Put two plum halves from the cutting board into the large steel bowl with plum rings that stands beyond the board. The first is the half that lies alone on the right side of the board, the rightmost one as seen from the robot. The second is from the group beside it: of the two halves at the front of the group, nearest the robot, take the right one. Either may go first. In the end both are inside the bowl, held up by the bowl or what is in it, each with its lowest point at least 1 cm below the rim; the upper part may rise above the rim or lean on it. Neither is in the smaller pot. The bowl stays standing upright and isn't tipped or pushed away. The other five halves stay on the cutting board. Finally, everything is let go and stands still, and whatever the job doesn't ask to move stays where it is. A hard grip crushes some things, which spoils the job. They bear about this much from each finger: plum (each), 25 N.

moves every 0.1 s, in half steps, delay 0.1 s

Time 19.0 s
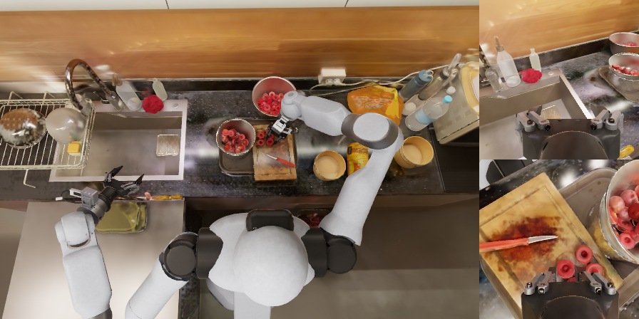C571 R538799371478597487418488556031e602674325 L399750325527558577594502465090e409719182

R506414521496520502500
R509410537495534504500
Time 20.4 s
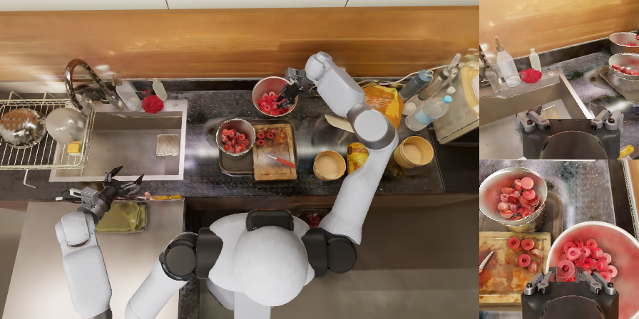C571 R545777407460592499498500600031e601679327 L399750325527558577594502465090e409719182

R505512525500508500500
R501506513
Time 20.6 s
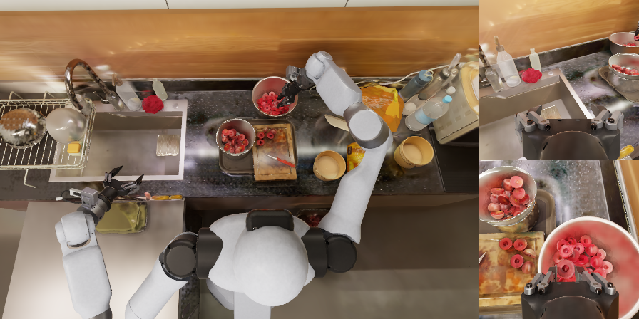C571 R546779410460591501502500600031e599682328 L399750325527558577594502465090e409719182

R497502505
hold
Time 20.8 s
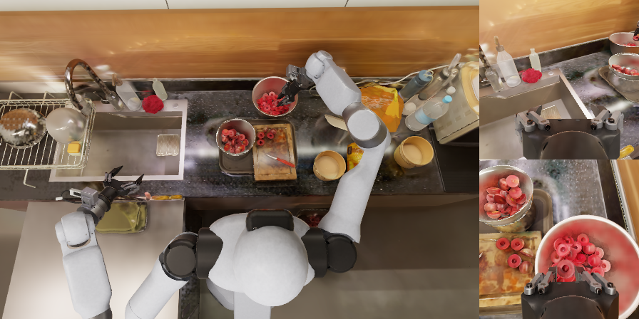C571 R546779411460592501503500600031e598683329 L399750325527558577594502465090e409719182

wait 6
R500516500
R500532500
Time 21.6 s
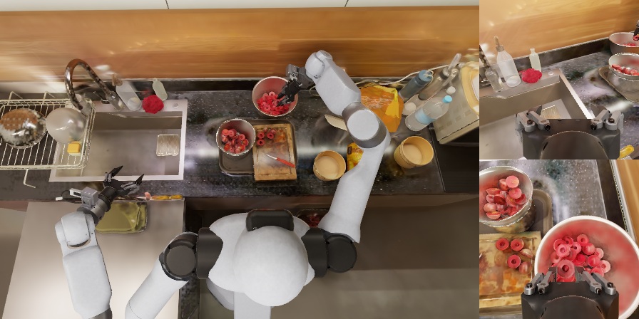C571 R545780412460591501503500600031e598683329 L399750325527558577594502465090e409719182

R500548500
R501552503
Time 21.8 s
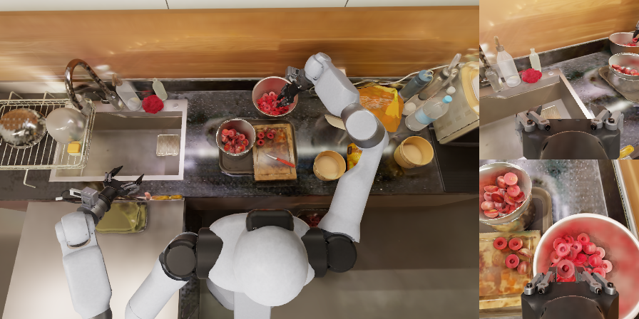C571 R545783412459591501503500600031e598685330 L399750325527558577594502465090e409719182

R503540502
R504524501
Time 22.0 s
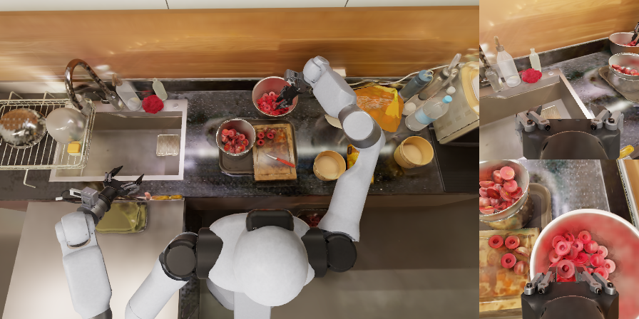C571 R545788412459591501503500600031e597688330 L399750325527558577594502465090e409719182

R505510503500500500517
R504504501500500500517
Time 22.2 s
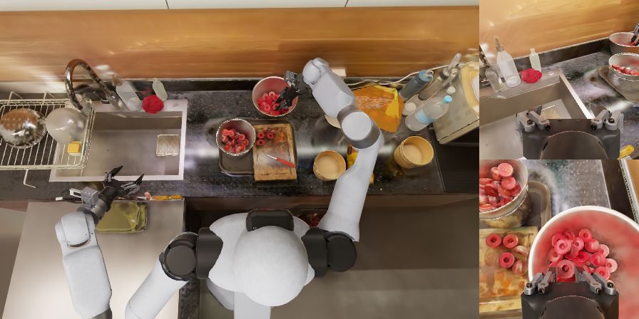C571 R545790412459591501503501600033e597689331 L399750325527558577594502465090e409719182

R502500501501500498513
R502500501
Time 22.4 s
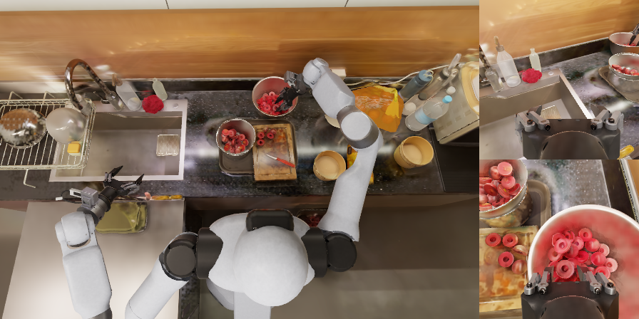C571 R545790412459591501503500600046e596690331 L399750325527558577594502465090e409719182

hold
R504502498
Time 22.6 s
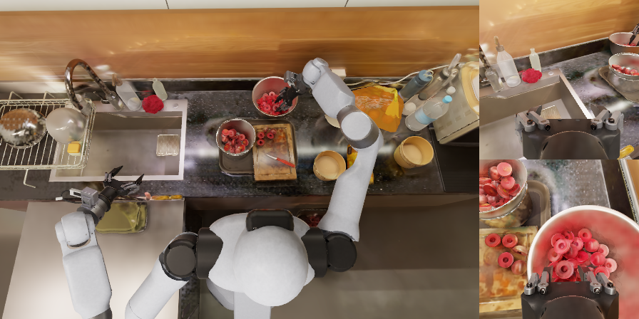C571 R545790412459591501503500600048e597689331 L399750325527558577594502465090e409719182

R508488498
R513474499
R533440498
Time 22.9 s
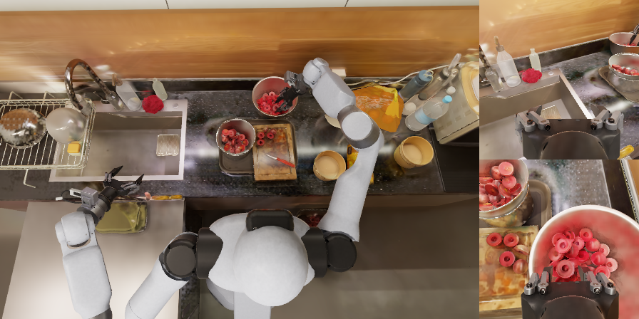C571 R546789412460591501503500600048e597688330 L399750325527558577594502465090e409719182

R547418491
R557410490
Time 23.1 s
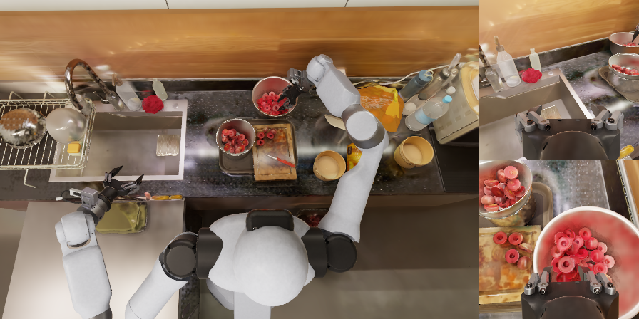C571 R549782411460591501503501600048e600684329 L399750325527558577594502465090e409719182

R558418481
R551438478
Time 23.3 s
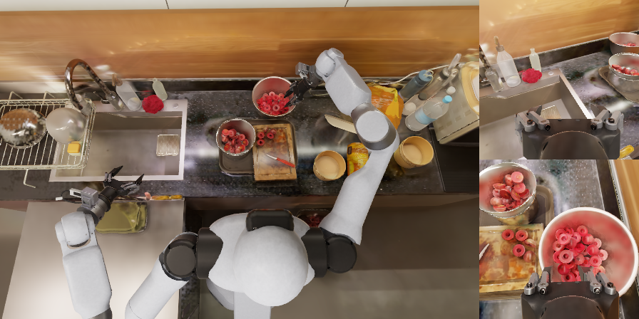C571 R555773410460591501503500600048e604679325 L399750325527558577594502465090e409719182

R544452481
R528472483
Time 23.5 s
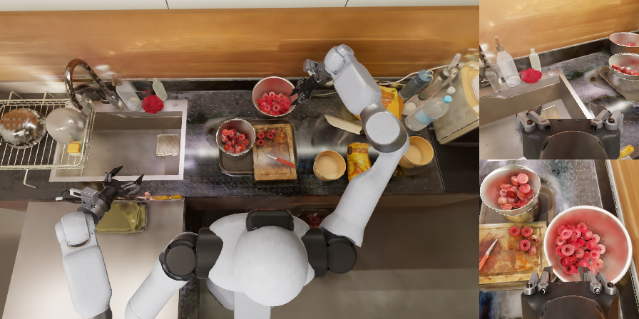C571 R561767408460591501503500600048e608676322 L399750325527558577594502465090e409719182

R519482489
R507492493
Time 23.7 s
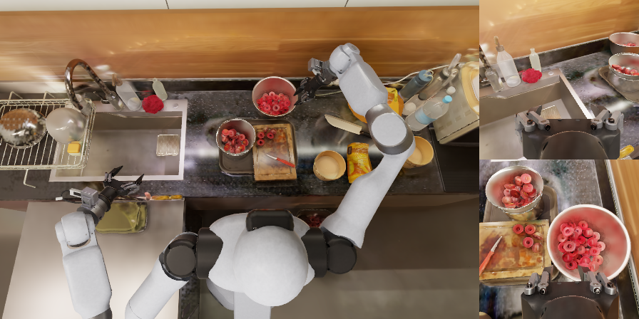C571 R563764407460591501503500600048e610674321 L399750325527558577594502465090e409719182

R502498497
hold
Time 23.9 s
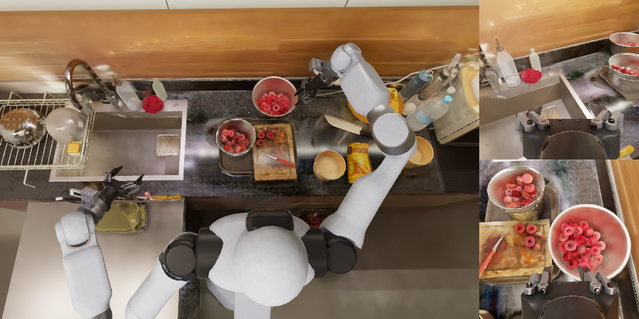C571 R564764406460591501503500600048e610673320 L399750325527558577594502465090e409719182

hold
hold
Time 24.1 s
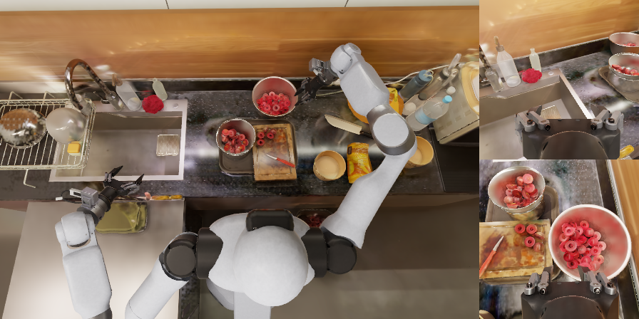C571 R564764406460591501503500600048e610673320 L399750325527558577594502465090e409719182

hold
hold
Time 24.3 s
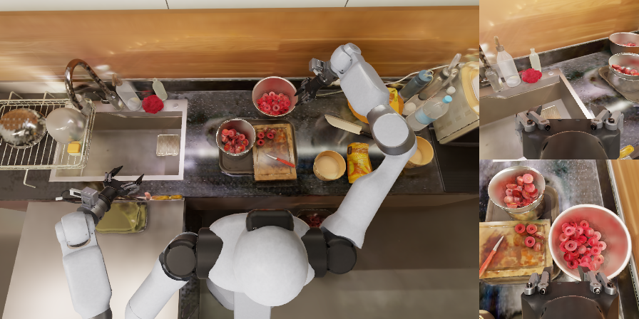C571 R564764406460591501503500600048e610673320 L399750325527558577594502465090e409719182

hold
hold
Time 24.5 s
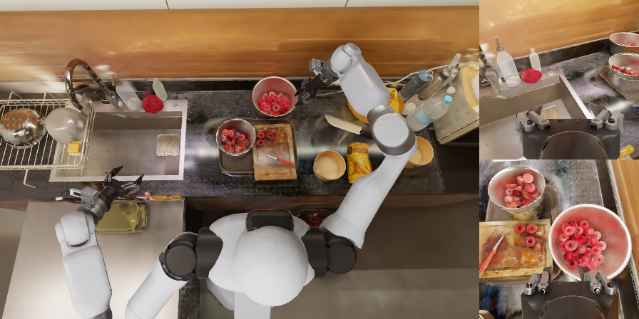C571 R564764406460592501503500600048e610673320 L399750325527558577594502465090e409719182

hold
hold
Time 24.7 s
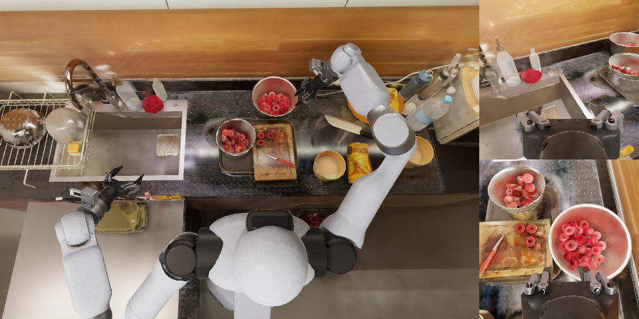C571 R564764406460592501503500600048e610673320 L399750325527558577594502465090e409719182

hold
hold
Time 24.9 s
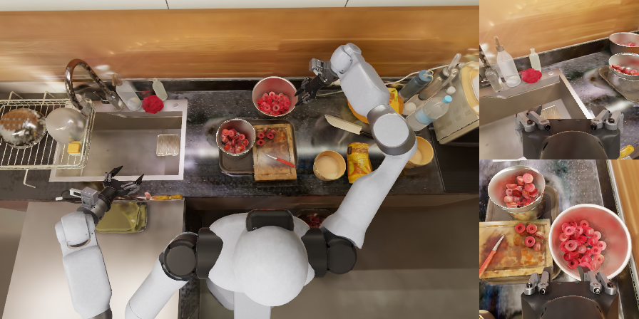C571 R564764406460592501503500600048e610673320 L399750325527558577594502465090e409719182

hold
hold
